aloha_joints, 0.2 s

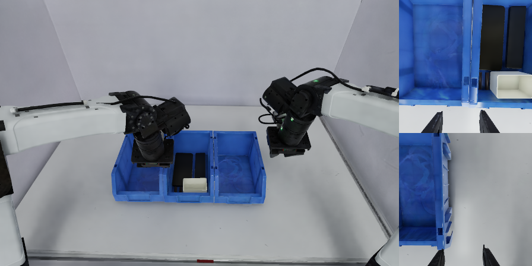R joints 33 96 84 -65 8 32, 310 -227 175, 25 1 -97, 1 -100 0, 39. L joints -52 106 92 -64 -17 -52, 281 119 162, 35 3 -94, 3 -100 -3, 39. Camera -179 -6 675, 76 1 -66, 2 -100 0
[-0.914, 1.851, 1.609, -1.125, -0.303, -0.911, 0.42, 0.577, 1.674, 1.466, -1.137, 0.137, 0.551, 0.41]

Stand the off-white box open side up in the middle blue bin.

[-0.809, 1.767, 1.546, -1.127, -0.234, -0.791, 0.42, 0.577, 1.674, 1.466, -1.137, 0.137, 0.551, 0.42]
